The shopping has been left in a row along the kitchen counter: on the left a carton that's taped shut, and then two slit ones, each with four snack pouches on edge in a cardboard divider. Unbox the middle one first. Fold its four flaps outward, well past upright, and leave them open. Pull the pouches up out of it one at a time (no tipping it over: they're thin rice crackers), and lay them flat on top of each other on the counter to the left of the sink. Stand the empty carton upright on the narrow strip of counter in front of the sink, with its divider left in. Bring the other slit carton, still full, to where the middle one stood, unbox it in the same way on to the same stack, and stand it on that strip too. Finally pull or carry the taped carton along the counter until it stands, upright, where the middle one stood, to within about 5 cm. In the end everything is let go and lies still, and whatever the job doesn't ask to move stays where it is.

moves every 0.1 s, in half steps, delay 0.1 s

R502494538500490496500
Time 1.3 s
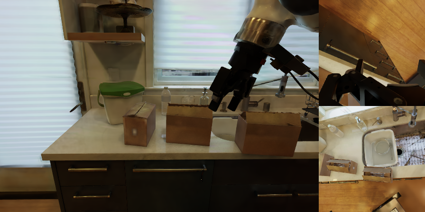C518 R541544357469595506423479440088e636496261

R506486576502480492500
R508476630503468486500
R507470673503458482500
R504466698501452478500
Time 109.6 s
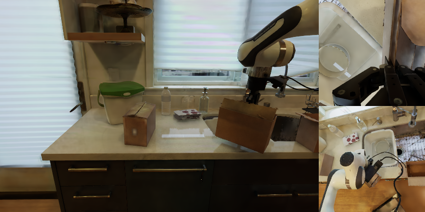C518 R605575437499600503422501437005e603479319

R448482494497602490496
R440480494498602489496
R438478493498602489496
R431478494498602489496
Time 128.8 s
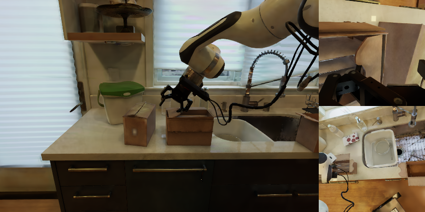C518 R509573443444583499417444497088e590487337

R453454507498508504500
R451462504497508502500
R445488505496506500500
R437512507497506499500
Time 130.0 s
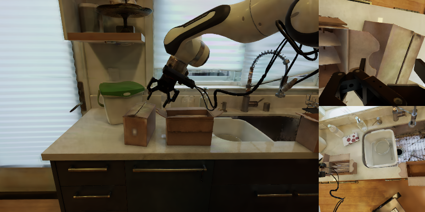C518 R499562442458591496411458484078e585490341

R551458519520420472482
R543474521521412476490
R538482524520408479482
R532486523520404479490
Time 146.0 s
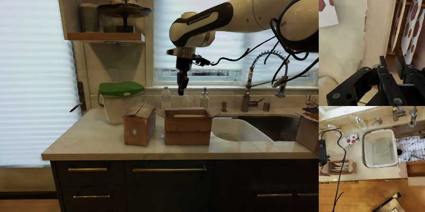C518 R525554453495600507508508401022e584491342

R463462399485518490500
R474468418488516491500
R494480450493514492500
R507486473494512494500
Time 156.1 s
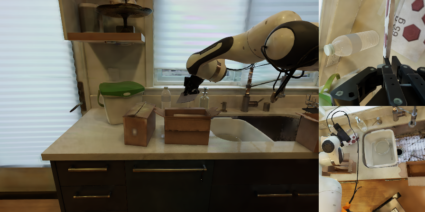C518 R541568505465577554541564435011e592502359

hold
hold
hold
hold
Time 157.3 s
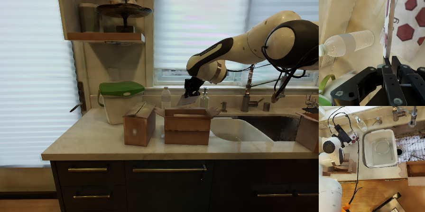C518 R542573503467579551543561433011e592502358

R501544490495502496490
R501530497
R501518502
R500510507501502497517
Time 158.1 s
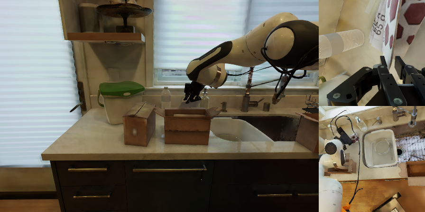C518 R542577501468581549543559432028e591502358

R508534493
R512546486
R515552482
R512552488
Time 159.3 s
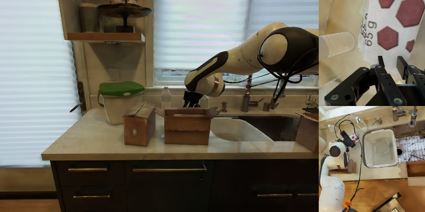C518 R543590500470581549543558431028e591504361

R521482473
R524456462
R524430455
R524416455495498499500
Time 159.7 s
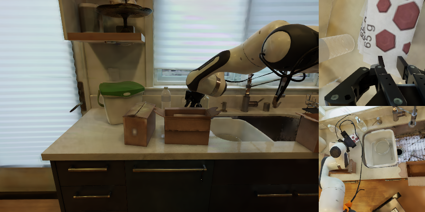C518 R546586499470581551542559431028e592502358

R524416455489502497500
R529450466474516492490
R535484481464528487490
R534518498456536482486
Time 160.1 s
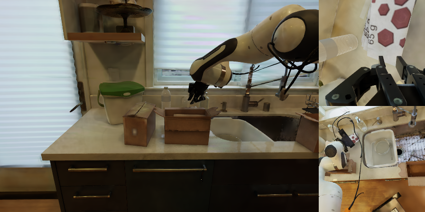C518 R550576494475585546539552424018e592498354

R529538518455540480493
R518542531462534483491
R512544539471528487500
R505534539481518492500
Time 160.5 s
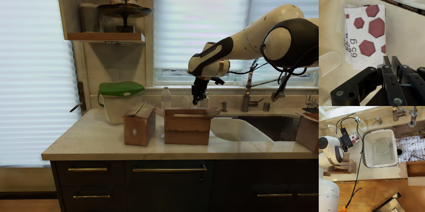C518 R555580493490595531527532409008e589501357

R501522532490510494500
R498512524495504496500
R498504515
R496502509
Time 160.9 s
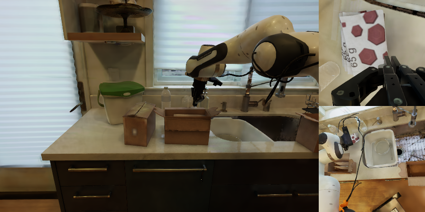C518 R555583496493596528523529407008e587507362

R497502507
R498502508
R498502508
R499502505
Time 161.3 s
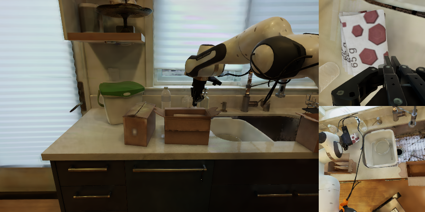C518 R555583497494596527524528407008e587508363

hold
hold
hold
hold
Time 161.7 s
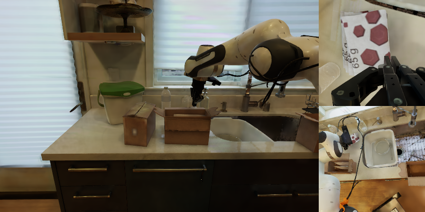C518 R555583498494596527524528407008e586509364

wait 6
R503520489492500498495
R506540478485500498495
R506562478482500497494
R505576485484500496500
R501584497489500497500
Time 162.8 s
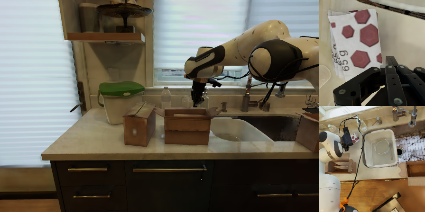C518 R556589493496598519524519405000e586510364

R499584505
R496570516
R494556525504500502500
R489530537509500504500
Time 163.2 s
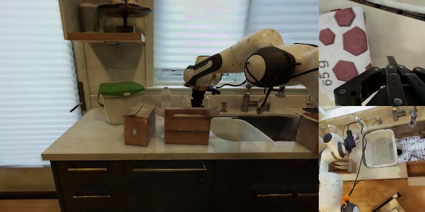C518 R556599492497599514525515404000e586514367

R487514545512500504500
R486502550512500504500
R484498551512500504500
R485498553512500504500
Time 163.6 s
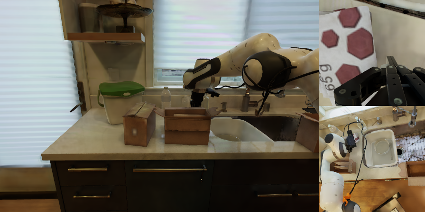C518 R555601495496598518525518405000e585517369

R486500555512500504500
R484502556512500504500
R485502558513500506500
R491498536515500505500
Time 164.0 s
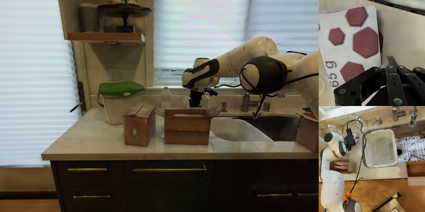C518 R554600500496598521525521405000e585519370

R497492514517500506500
R502460496515500505500
R506430478510500506500
R504388456505502504500
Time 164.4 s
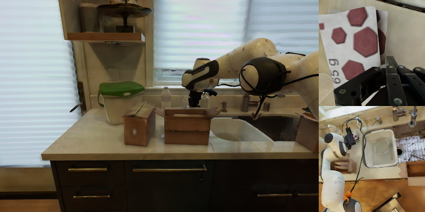C518 R553597503494596527524528407000e585517369

R502360441
R491352407493510500514
R479356380485516498511
R468368356477520497516
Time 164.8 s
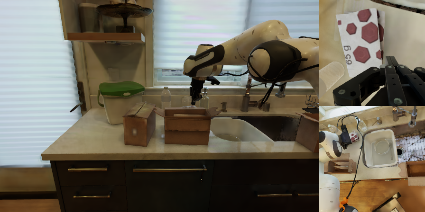C518 R552576495494596527520527406012e586507361

R462378343475522497507
R464396335472524496509
R467408331470524497500
R474428343473522498500
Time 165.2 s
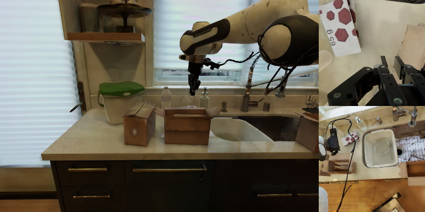C518 R545557473498599513510513401022e585497351

R478442357475520497500
R484462388480514498500
R487474412484510500500
R492490447491506501500
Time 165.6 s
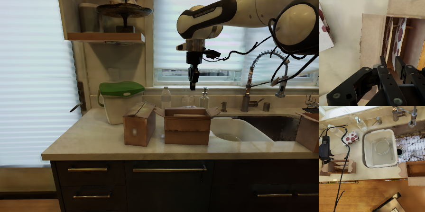C518 R542548455502600502501502400022e585491344

R495500468495504503500
R494504482
R495506487
R494502490
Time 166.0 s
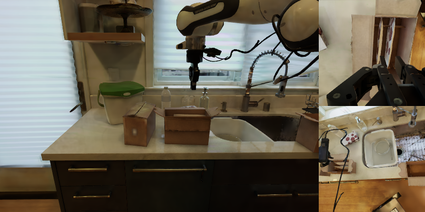C518 R542548453502600500499500400022e586490342

R492500491
R492500491
R491498493
R491500496
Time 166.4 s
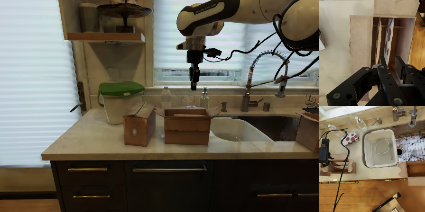C518 R542548451502600499499499400022e586490341

R493500500
R496502505
R497502507
R499502505
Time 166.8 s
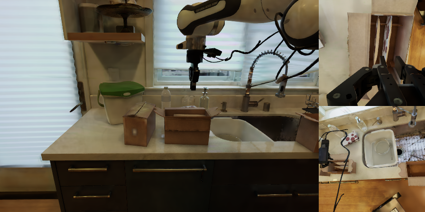C518 R541548451501600500499500400022e586489340

R500500504
hold
hold
R500524504506500499500
R499546505512502500500
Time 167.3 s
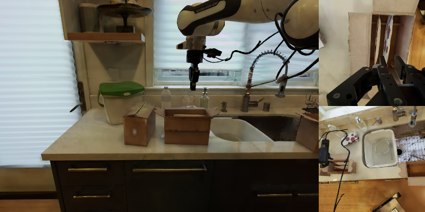C518 R541549452500600501499501400022e586489340

R498586504520504498500
R501614497526506496500
R506618490526506494500
R509612483525506492500
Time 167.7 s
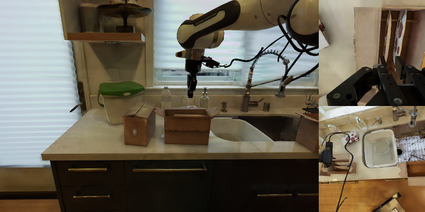C518 R539563455498599511496511401022e587488337

R509588480519504493500
R510570482515502494500
R512558486510500494500
R513552490508500493500
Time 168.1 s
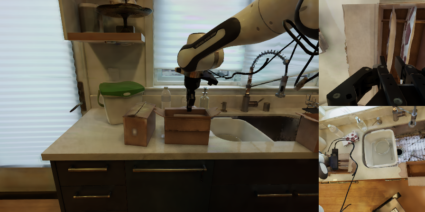C518 R539577453498598518495518402022e587486335

R510548494505500492500
R510544497505500492500
R507528500503500493500
R505516504503500493500
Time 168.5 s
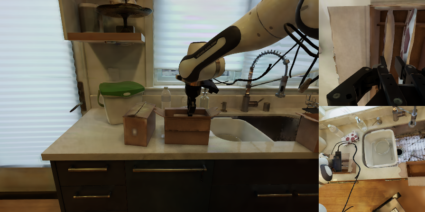C518 R540584452499598519494519402022e588486335

R503506505503500493478
R502502508503500493478
R502502508503500493481
R502502508503500493489
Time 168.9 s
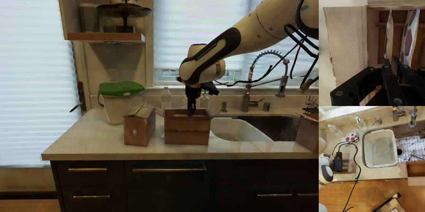C518 R540585452499598520494520402011e587486334

R501502506503500493489
R504502507501500495489
R504502507
R504502507
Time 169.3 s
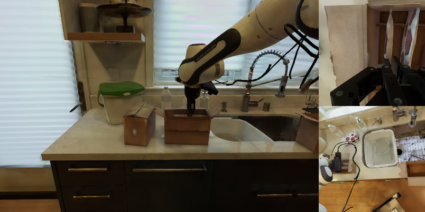C518 R540585452501598521495521402011e587486334

R504502507
R503502505
R503502505
R502502503
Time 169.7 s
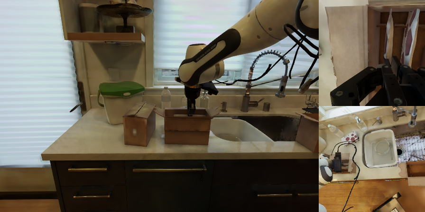C518 R540585452501598521495521402011e587486334

R502502503
hold
hold
hold
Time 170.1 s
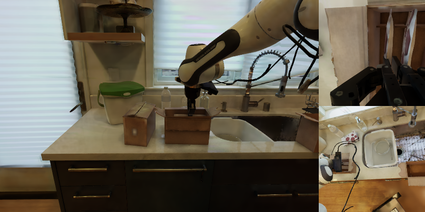C518 R540585453502598521494521402011e587486335

hold
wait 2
R499480494
R497456490
R495432487
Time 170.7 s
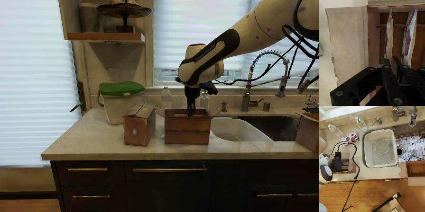C518 R540585453502598521495521402011e587486335

R492408484
R491386482
R489372478
R489348478
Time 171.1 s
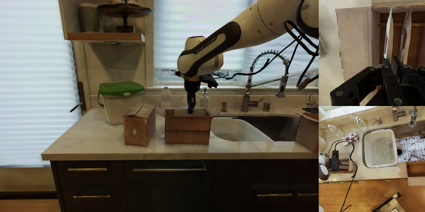C518 R540574453503598520494520402011e588485333

R488330479
R489334486503496505490
R491344493503494505490
R502392522508488505490
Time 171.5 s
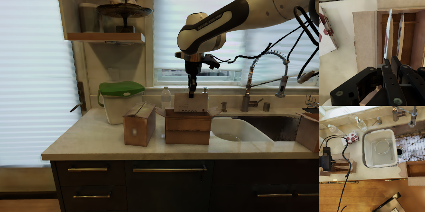C518 R540552452503598521494521402011e589484330

R514434550509482504490
R534484596515472505490
R548518635517466506490
R549540669524462509490
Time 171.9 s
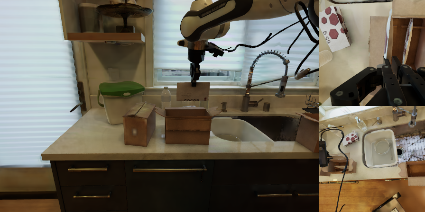C518 R546545462502596527503527404011e589485333

R547550684528460511490
R528554691534464514490
R511554694539468514490
R486548676541476515490
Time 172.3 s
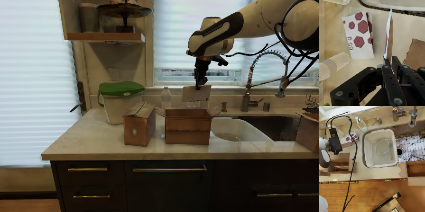C518 R556557488495592540519540410011e589493346

R470544660541482515490
R461528621535488516490
R460514594528492516490
R469492558518494515490
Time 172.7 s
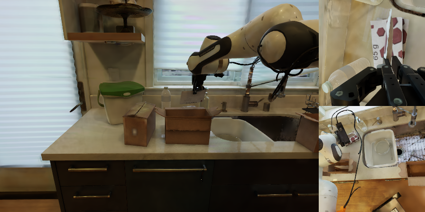C518 R554567507490584554523554419011e587502357

R477476535513496513490
R482466517509496511490
R486464511507496512490
R485468506506496510490
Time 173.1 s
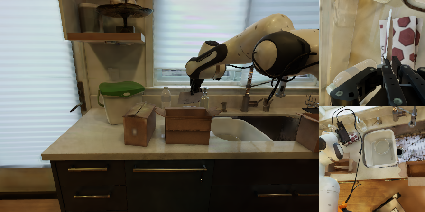C518 R553568511489582556523557421011e587505360

R487472505506496510490
R490478503505498509490
R495486499503498505490
R497492495
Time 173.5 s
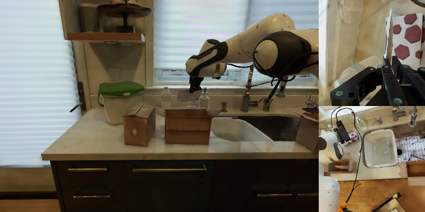C518 R551565512485580558521560423011e587505360

R499496494
R500498493
R500498493
R503500493
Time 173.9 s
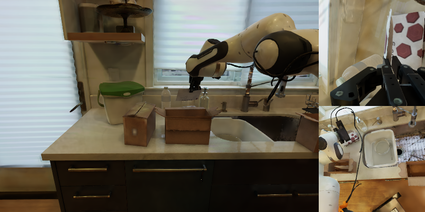C518 R551564513484580558521561423011e587505360

R503502493
R503504493
R503504493
R501502495
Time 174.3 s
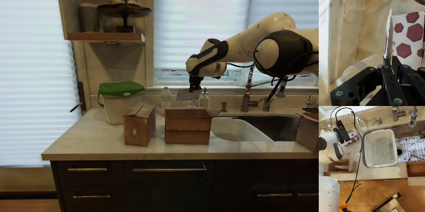C518 R551564512484580558521560423011e587505360

hold
hold
hold
hold
